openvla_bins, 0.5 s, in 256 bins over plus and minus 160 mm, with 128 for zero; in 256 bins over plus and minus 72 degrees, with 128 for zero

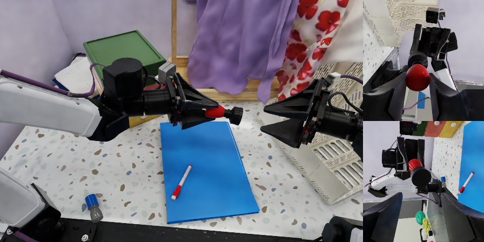R 186 -9 469, -84 -31 44, 18 62 76, 64. L 65 -27 488, 97 -9 23, 10 -69 -72, 35. Camera 568, 2 -66 -75

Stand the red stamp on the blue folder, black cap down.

185 128 110 160 189 95 188 122 140 154 165 120 175 63
